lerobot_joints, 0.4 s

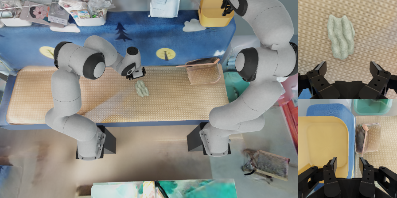R joints -8 9 5 -91 0 105 43, 632 -427 552, 9 1 -100, -100 0 -9, 45. L joints -23 30 -9 -131 13 159 75, 431 107 132, 0 0 -100, -29 96 0, 85. Camera -224 28 1360, 36 -1 -93, -3 -100 0
{"right_j1.pos": -7.6, "right_j2.pos": 9.1, "right_j3.pos": 5.4, "right_j4.pos": -91.0, "right_j5.pos": -0.3, "right_j6.pos": 104.9, "right_j7.pos": 43.0, "right_grip.pos": 53, "left_j1.pos": -23.5, "left_j2.pos": 29.6, "left_j3.pos": -9.1, "left_j4.pos": -130.7, "left_j5.pos": 13.2, "left_j6.pos": 159.4, "left_j7.pos": 74.7, "left_grip.pos": 100}

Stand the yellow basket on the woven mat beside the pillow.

{"right_j1.pos": -7.4, "right_j2.pos": 9.4, "right_j3.pos": 5.4, "right_j4.pos": -90.6, "right_j5.pos": -0.7, "right_j6.pos": 104.8, "right_j7.pos": 43.8, "right_grip.pos": 53, "left_j1.pos": -23.5, "left_j2.pos": 29.6, "left_j3.pos": -9.1, "left_j4.pos": -130.7, "left_j5.pos": 13.2, "left_j6.pos": 159.4, "left_j7.pos": 74.7, "left_grip.pos": 100}
